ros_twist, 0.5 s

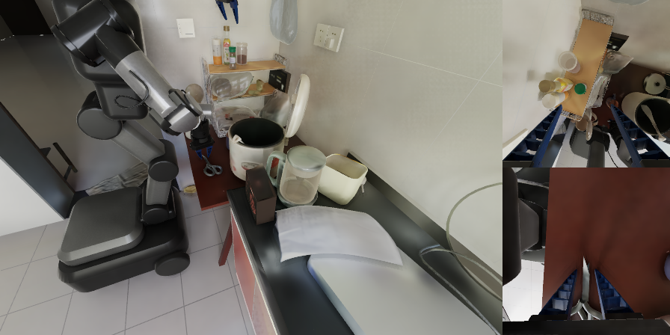R 223 -45 13, -2 10 -99, 98 19 0, 33. L 486 243 591, 32 18 -93, 32 -94 -8, 89. Camera 134 -930 695, 29 69 -66, 93 -36 2

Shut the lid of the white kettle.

right_twist: {linear: {x: 0.002, y: -0.015, z: 0.093}, angular: {x: 0.00, y: 0.00, z: 0.00}}
right_gripper: {position: 0.036}
left_twist: {linear: {x: 0.000, y: 0.000, z: 0.000}, angular: {x: 0.00, y: 0.00, z: 0.00}}
left_gripper: {position: 0.090}
